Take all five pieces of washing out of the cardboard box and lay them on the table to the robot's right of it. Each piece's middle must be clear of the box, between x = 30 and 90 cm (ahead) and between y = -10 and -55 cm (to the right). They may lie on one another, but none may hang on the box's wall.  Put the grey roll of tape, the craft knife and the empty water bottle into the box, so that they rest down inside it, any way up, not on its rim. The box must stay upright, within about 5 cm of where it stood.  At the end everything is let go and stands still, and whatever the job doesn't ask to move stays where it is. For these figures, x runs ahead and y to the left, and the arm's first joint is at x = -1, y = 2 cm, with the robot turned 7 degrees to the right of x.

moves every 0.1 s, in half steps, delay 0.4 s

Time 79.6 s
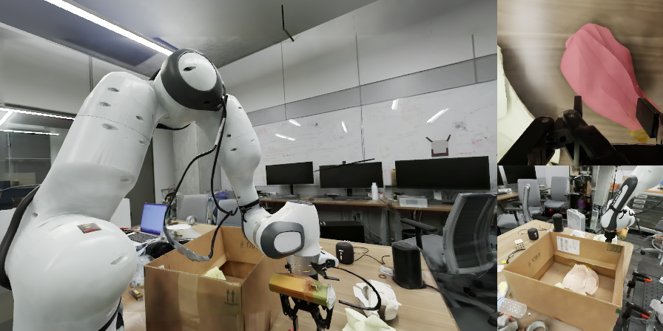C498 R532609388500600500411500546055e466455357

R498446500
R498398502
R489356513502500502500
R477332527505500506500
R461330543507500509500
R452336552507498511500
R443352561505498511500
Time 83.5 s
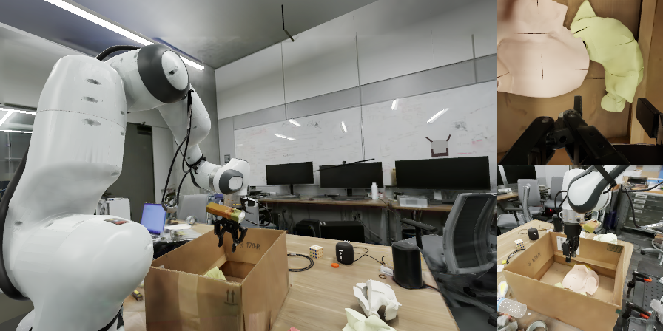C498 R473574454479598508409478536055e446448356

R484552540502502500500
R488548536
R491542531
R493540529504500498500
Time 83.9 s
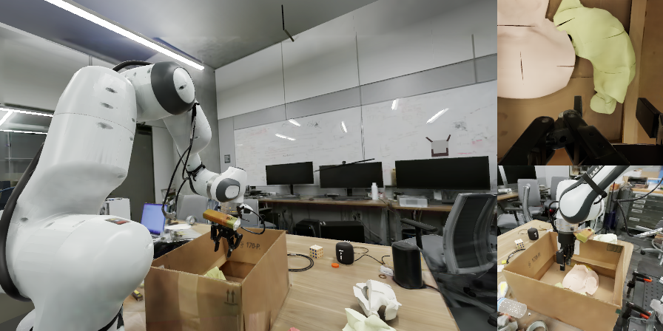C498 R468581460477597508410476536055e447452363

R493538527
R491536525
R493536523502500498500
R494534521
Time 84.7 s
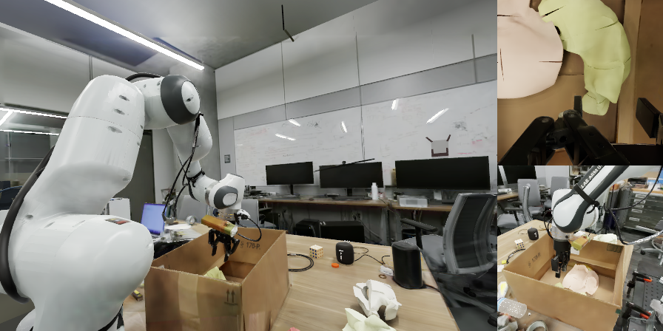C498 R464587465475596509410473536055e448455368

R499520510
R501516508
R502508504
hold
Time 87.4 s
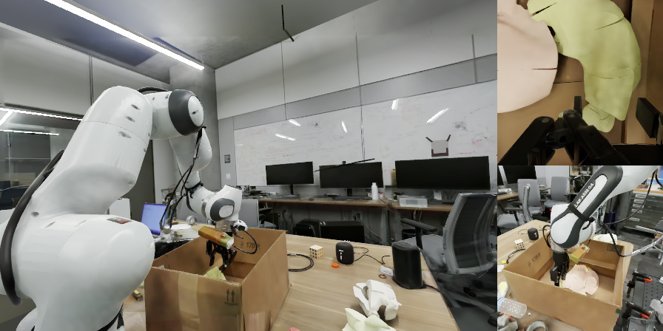C498 R461599467475597508411474538055e448460375

R498526516
R498526518
R498524518
R498524518
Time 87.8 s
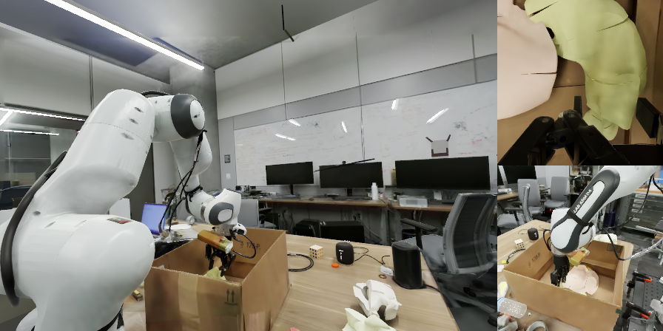C498 R460602467476597508411474539055e448462377

R498522518
R500520518
R500518518504498500460
R500516518504498500460
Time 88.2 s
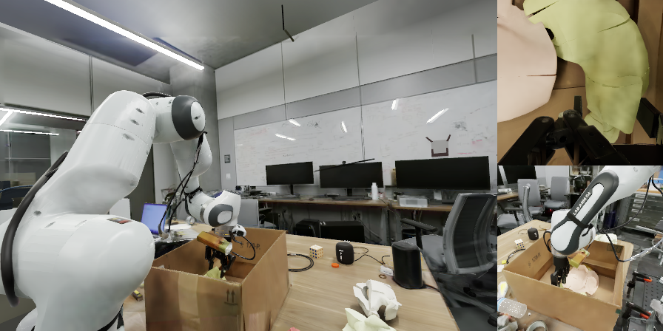C498 R460603467476597508411474539055e448463377

R500516516504498500460
R501512510504498500460
R503506506502498500465
R502502502500500500467
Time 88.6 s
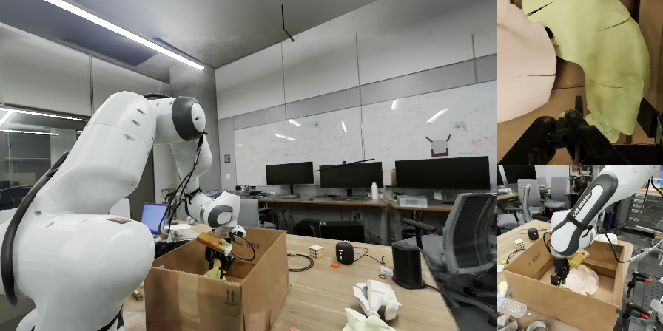C498 R459604467476597509411475539048e448463378

R502502502500500500468
R500502500500500500468
R500500500500500500470
R500498498500500500470
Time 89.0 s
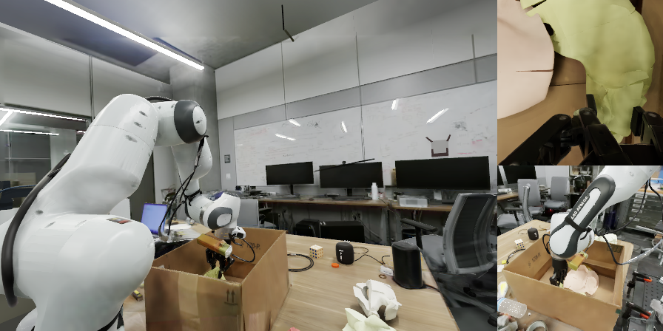C498 R459606469476597510411474538032e449464379

R500496498500500500470
R502496498
R502496498
R500496498
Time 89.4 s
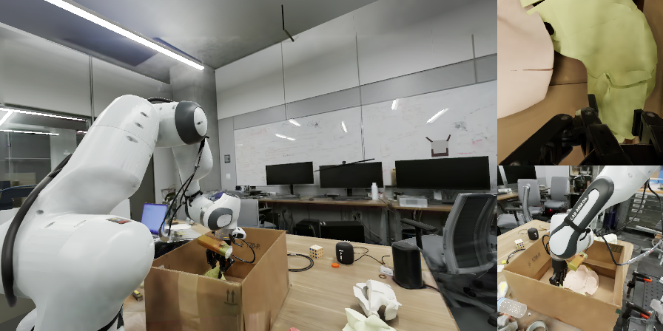C498 R460607469476597510411474538029e449465380

R500496498
R500496498
R500496498
R500496498
R500496498
R500496498
R500496498
R500496498
R500496498
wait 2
R500500496
R500502496
R499502494
R525460487
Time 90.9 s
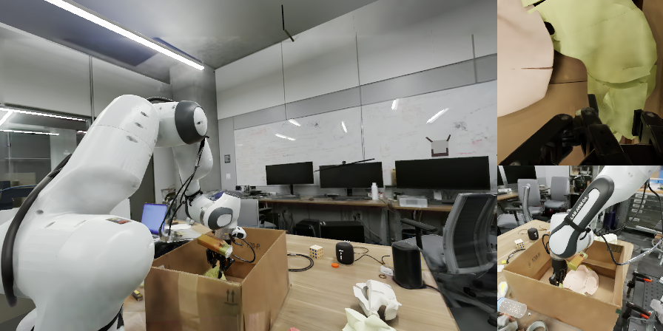C498 R460606470476597510411474538029e449465380

R552420478
R565378472
R569350470
R557336471498498498490
R545334473498500496490
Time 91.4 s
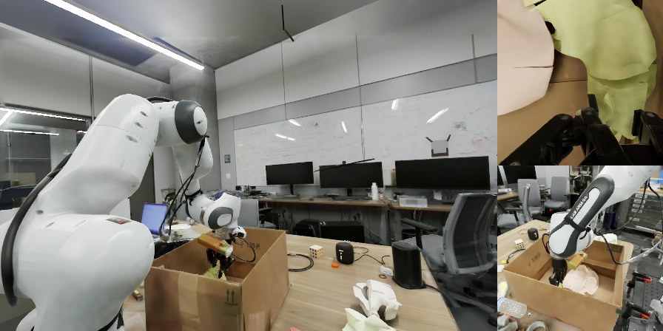C498 R461605470476597511411474538029e449464378

R537338476
R534342480497502494490
R536344484495502494490
R541344485495504494490
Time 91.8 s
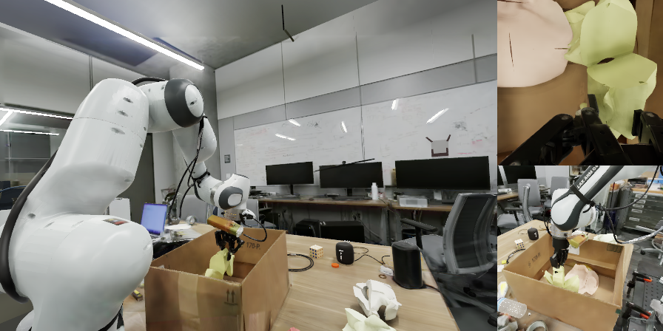C498 R471584467476596511411474537029e449456368

R543344489495504494490
R547346491495504494490
R536392494496504496490
R522440499496504496490
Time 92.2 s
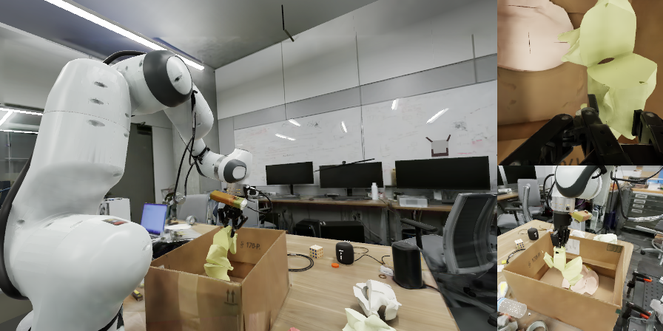C498 R476560464478597511410475536029e447449356

R512484503496504498490
R507506505494504499490
R507510507494504499490
R507508507494504499490
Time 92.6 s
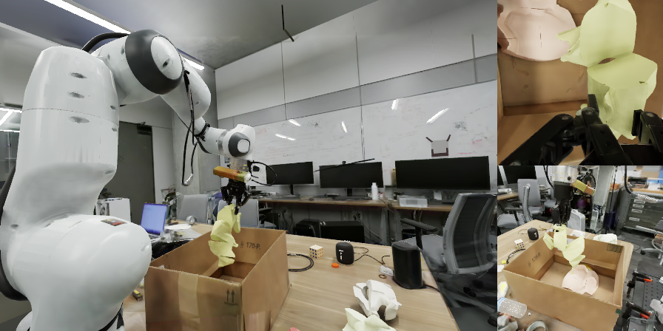C498 R481538462480597512410477536028e445446349

R507506509
R505502509
R503500510
R501498506
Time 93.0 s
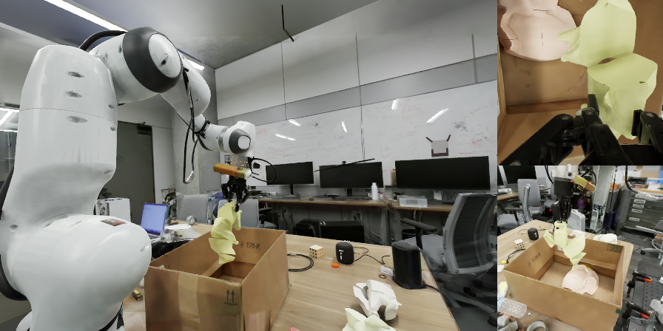C498 R482537462480597511410477536028e445446348

hold
hold
hold
hold
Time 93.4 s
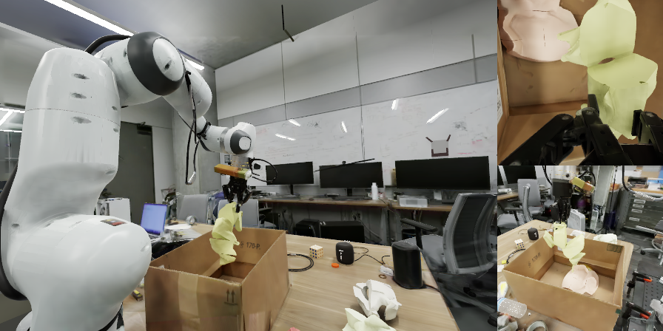C498 R483538463480598510410478538028e446446350

hold
hold
hold
hold
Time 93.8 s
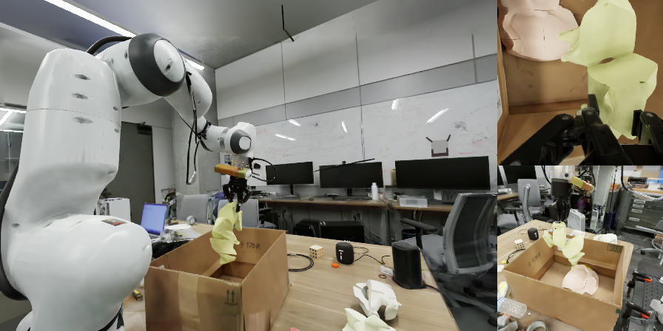C498 R483538463481598510410478538028e446446350

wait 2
R517454494
R535410490502500498490
R563374485
R583356482502500496490
R606368480503504492490
R623388480504508485490
R621426484506508483490
R612454489504508483490
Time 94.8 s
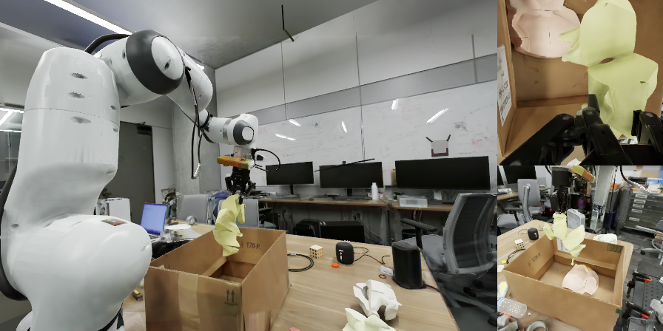C498 R488527462481598510410479538027e446446349

R602472492504508485490
R576484499503504490490
R581492503505506487490
R589498502506506485490
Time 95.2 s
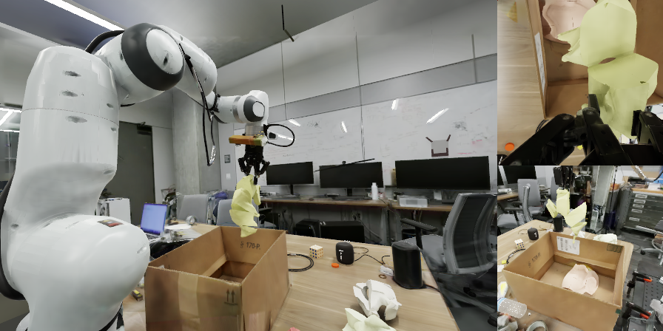C498 R505510457489599513411485543027e448446347

R603498502506508483490
R587500504507506487490
R591502504507506487490
R595504505506506485490
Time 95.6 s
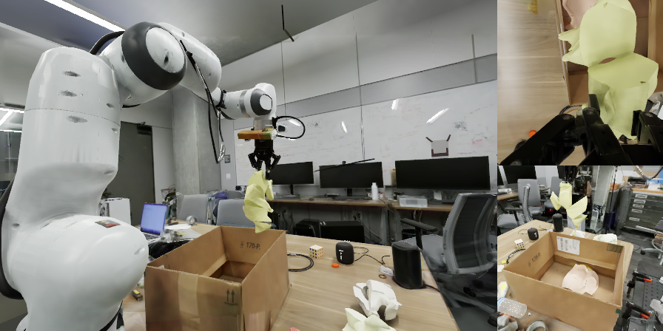C498 R516506455496599514413489548027e449446347

R605504504508506483490
R589504506506504485490
R591510504506504485490
R595516503506506483490
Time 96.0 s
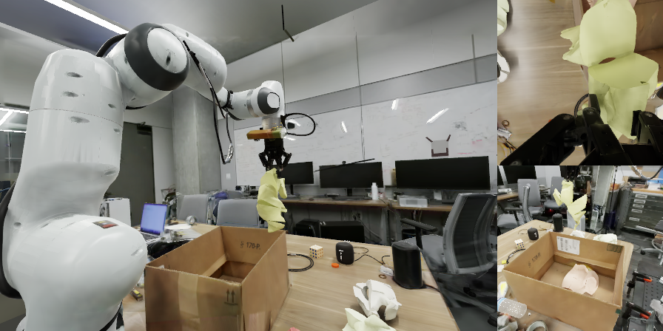C498 R528506452502599516415494553026e451447348

R603522502508506481490
R587522504506504485490
R583534503504504485490
R583546501504504485490
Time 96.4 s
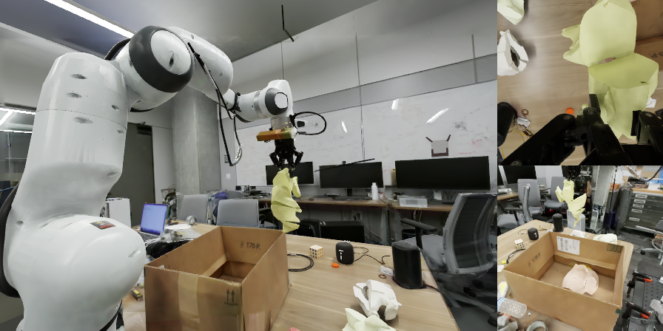C498 R540506451510598518418498557026e454448349

R589554500506504485490
R572550500505502489490
R564564497503500492490
R556572498504498496490
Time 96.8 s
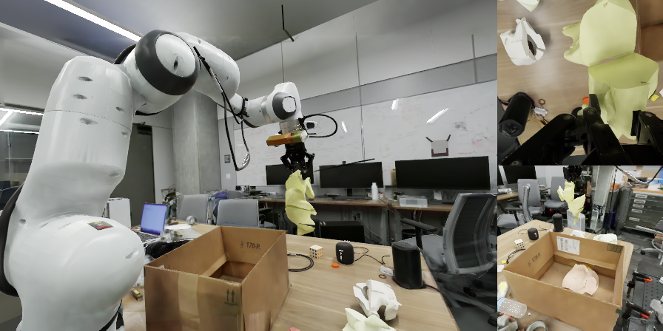C498 R552509449517597519421502561026e456449351

R554584498504496496490
R544572501504494498490
R536580502506494499490
R529584505506496499490
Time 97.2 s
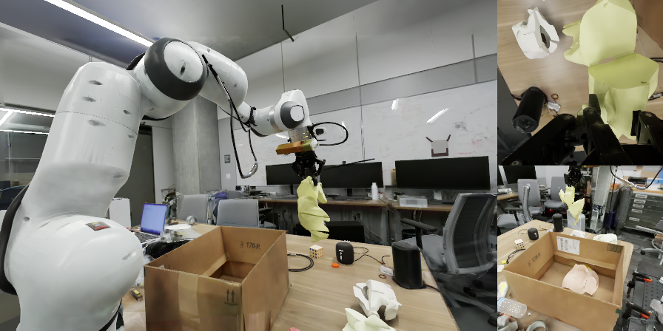C498 R562516448522596519423505563026e459451354

R527594503506496499490
R521580504506496499490
R519584504506496499490
R517588504506496499490
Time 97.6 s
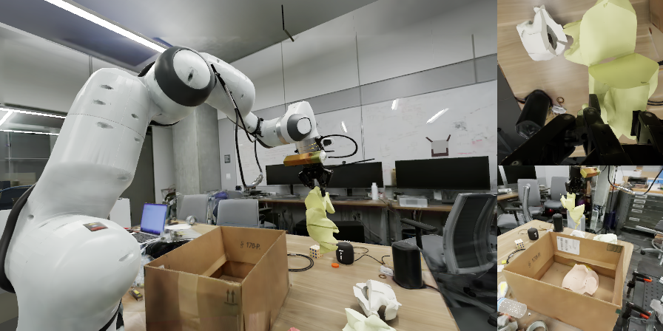C498 R568527447523596518423507563026e462454357

R516596502508496499490
R512582503506496499490
R512586503506496501490
R512588503506496501490
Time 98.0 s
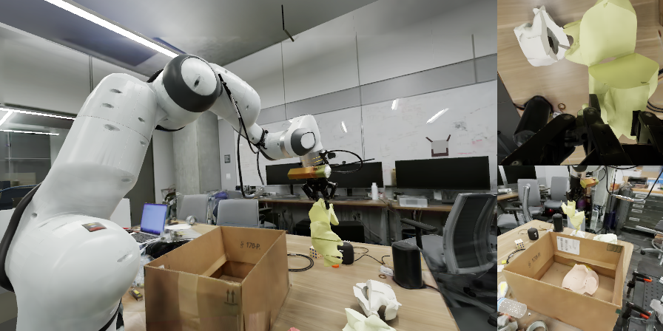C498 R571539447523596517423507563026e465456360

R515596504508496499490
R514582502508496499490
R515586504506496499490
R515588504506496499490
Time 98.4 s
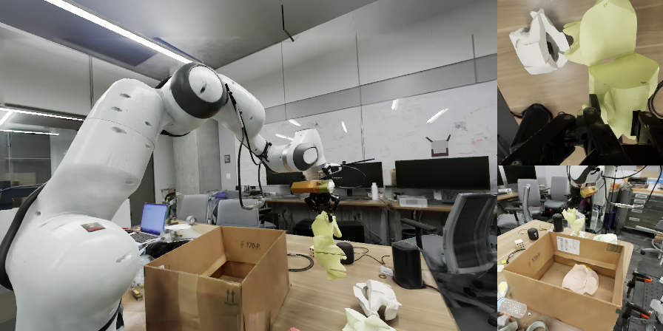C498 R572551446523596517423507563026e467459362

R517594506508496499490
R515580504508496499490
R517584510506498499490
R520586518506498499490
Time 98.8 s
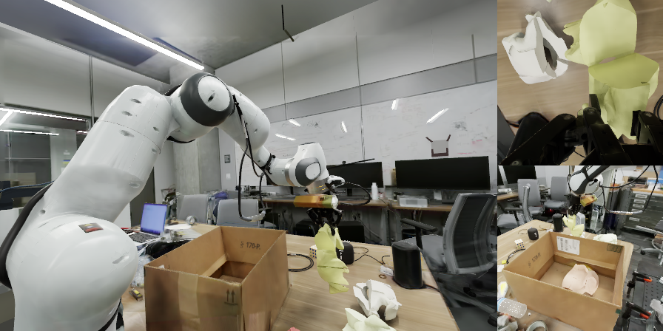C498 R574563446523596517423507563026e470463365

R523590526506498499490
R525578527508496499490
R529572529508496499490
R531564527508498499490
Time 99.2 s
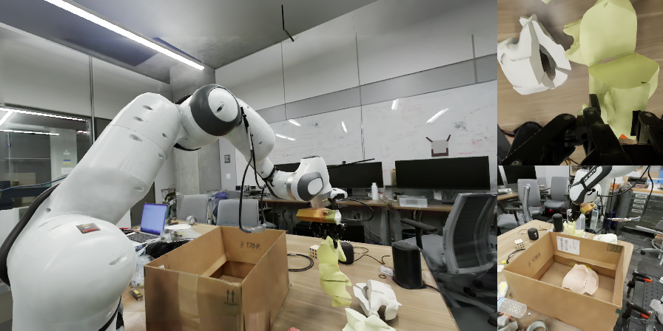C498 R575575446523596518422507563026e474468369

R529556527506498499490
R527548525506498499490
R525542523508498499490
R523536522508498499490
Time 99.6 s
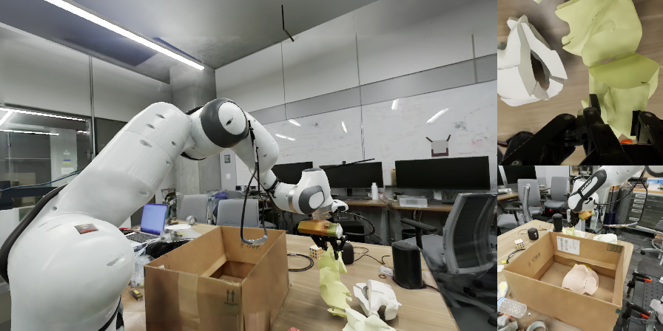C498 R576586448523596518422507562026e477473372

R520532518508498499490
R520528516508498499490
R518526516508498499490
R518526516508500499490
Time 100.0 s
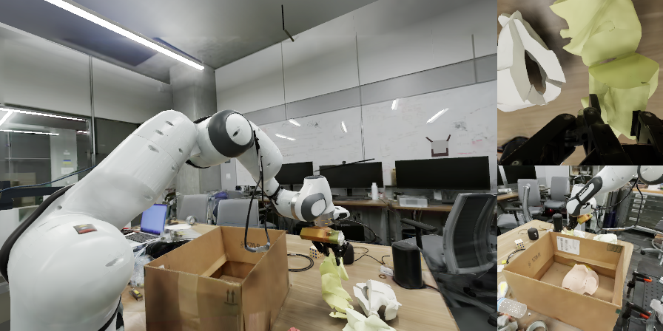C498 R578592450523596517422507562026e480478375

R516522514508500499534
R514520513508500499534
R513516511506498501534
R511512509506498501528
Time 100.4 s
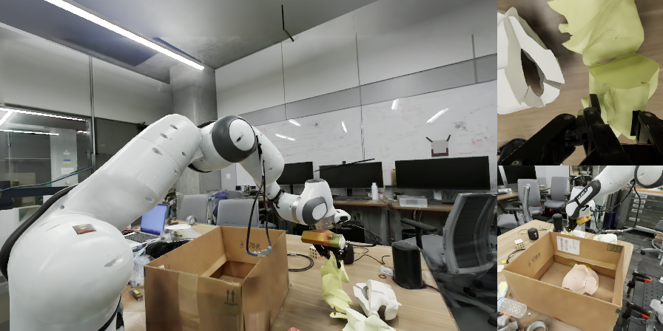C498 R579595451523596518422507562025e481481376

R511512507506500501519
R509512505506500501511
R507512505506500501500
R508510503
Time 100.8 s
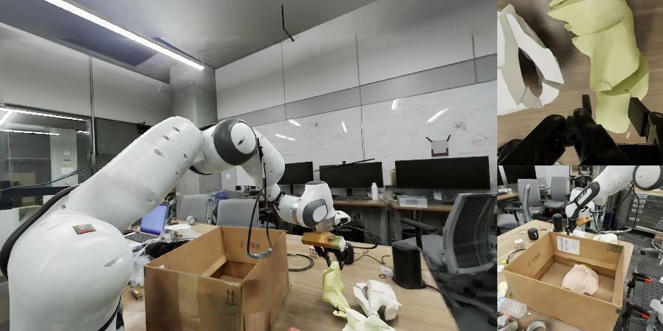C498 R580597452523596518422507562044e482483376

R506508503
R504504504
hold
hold
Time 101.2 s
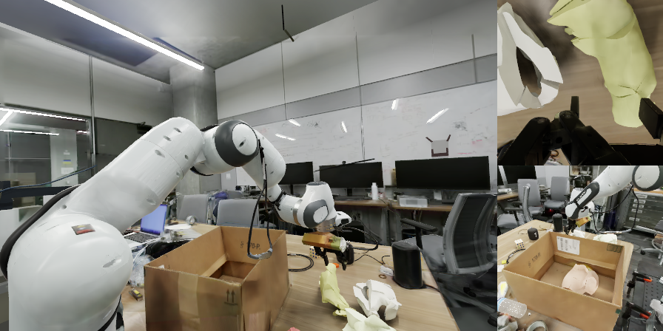C498 R580597453523596519422506562060e483483376

hold
hold
hold
hold
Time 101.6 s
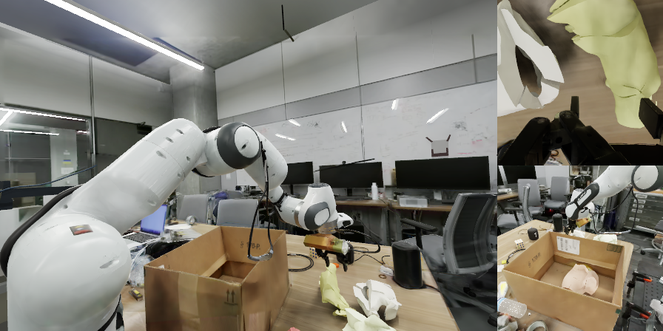C498 R581598453523595521422505562060e484484376

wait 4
R496450496
R494402497
R470364497496490504500
R439344491491480509500
R400356485485468514500
R371376479482462516500
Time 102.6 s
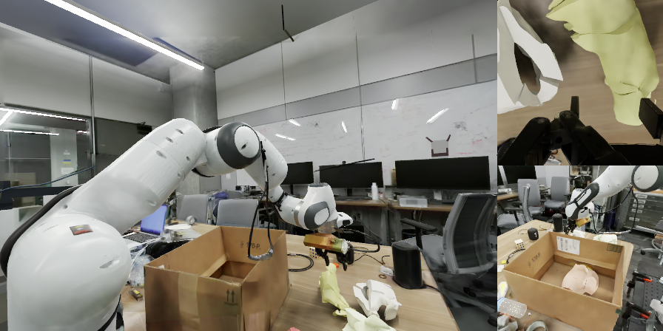C498 R582597454523595521422505562060e483483375

R362414474481460514490
R366442473481462510490
R380460469483464506492
R386472469482464504500
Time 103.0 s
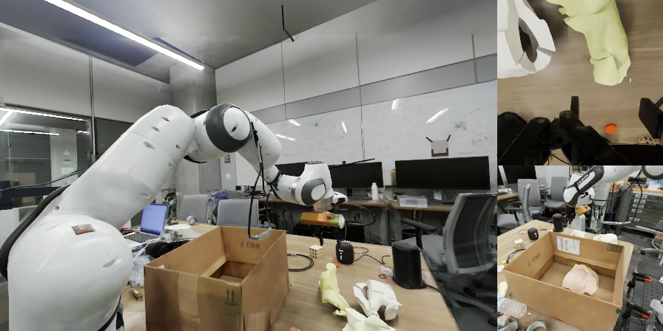C498 R576576457519596522416504554060e478474372

R388474469482462504500
R396474468482464502500
R394474470482464502500
R394476470482462502500
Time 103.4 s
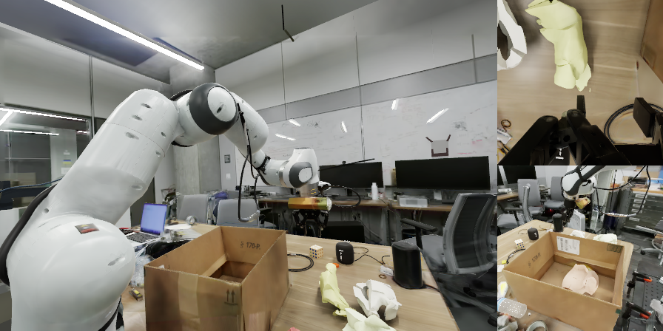C498 R559566458511598519407503537050e471464367

R398478469484464502500
R398480469484464500500
R396482468484464500500
R402484469484464500500
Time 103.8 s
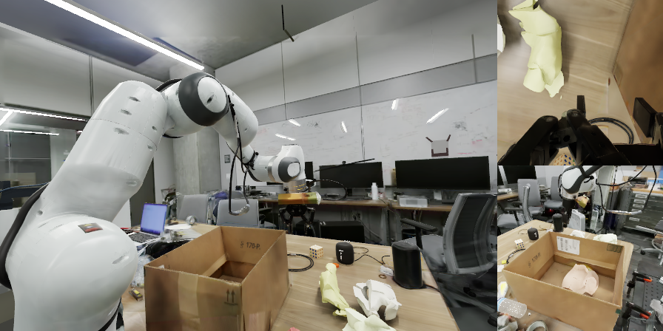C498 R545563458506599514402503519050e466460365

R400488469484464500500
R400492469484464498500
R406496469484464498500
R406506469484464498500
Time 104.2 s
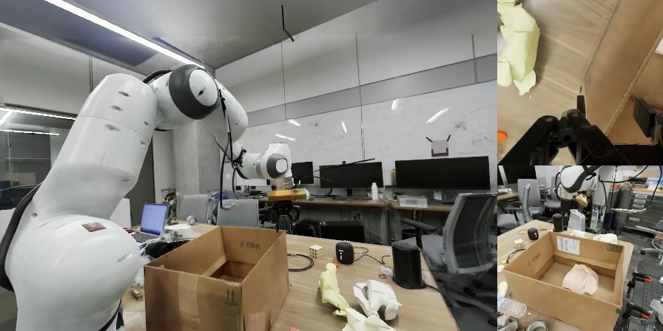C498 R531562458503599510400503500050e461456362

R406514469484462498500
R414518470484464498500
R420532469486470498500
R426542470488476497500
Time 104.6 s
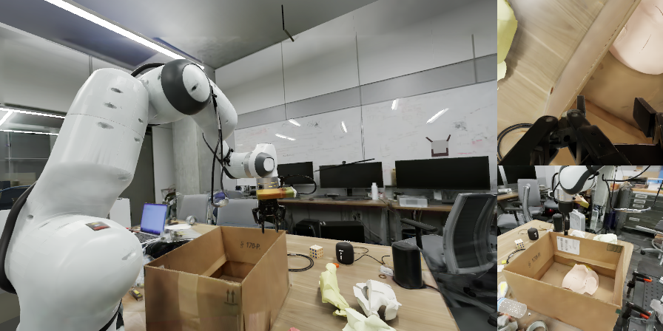C498 R516562458501600505402502482050e457454361

R430552472489478495500
R453538475493484495500
R462550480495486493500
R470560483495488493500
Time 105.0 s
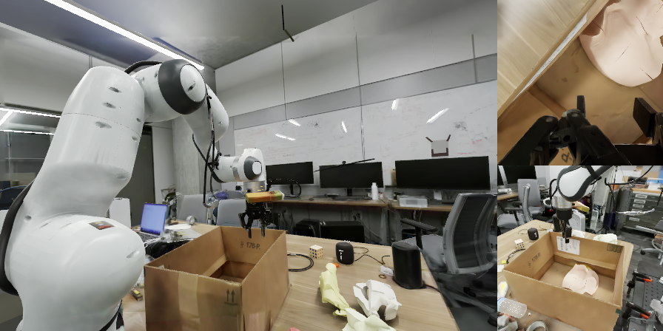C498 R503566458500600499406500465050e454453361

R468576486495486493500
R475566489495490494500
R479574492495490494500
R485578494497490494500
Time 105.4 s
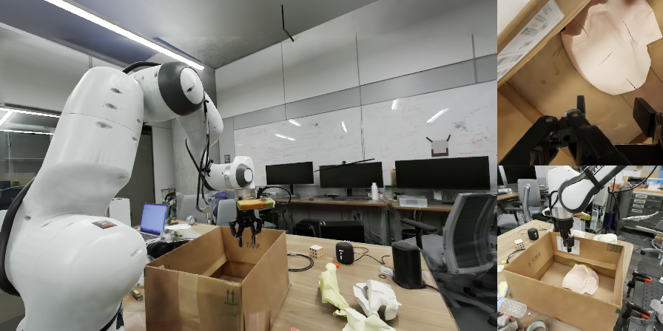C498 R494573456501600496409499458050e452453362

R487584493497488494500
R489574493497490494500
R489566493497492494500
R493556495497492494500
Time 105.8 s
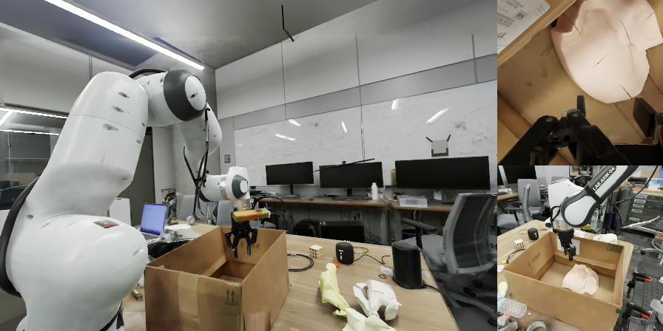C498 R489584455502600494412498452050e453455365

R494548497497492494500
R496540496497494494500
R498534496499496494500
R500528496499496494500
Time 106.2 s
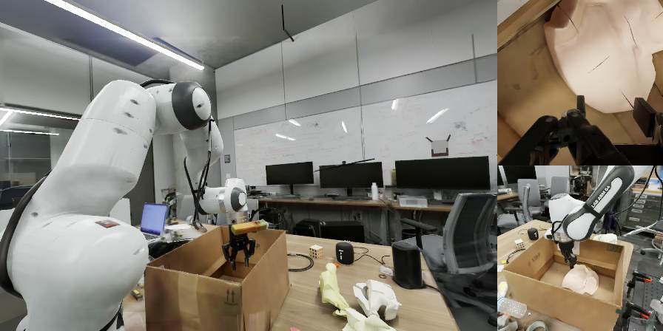C498 R486595454503600493415498448050e454459370

R502522496
R502520496
R502520496
R502520496500498496500
